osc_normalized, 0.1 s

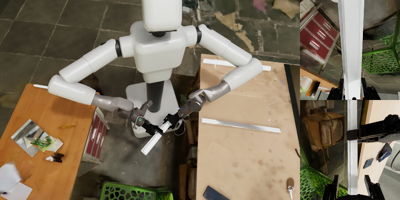R 393 -77 114, 50 59 -64, 20 64 74, 54. L 341 -11 83, 12 -55 -83, 81 54 -24, 35. Camera 616 -180 1151, -39 9 -92, 22 98 0

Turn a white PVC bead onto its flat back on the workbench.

[-0.005, -0.001, -0.004, 0.005, 0.006, -0.002, -0.55, 0.000, 0.000, 0.000, 0.000, 0.000, 0.000, 1.00]
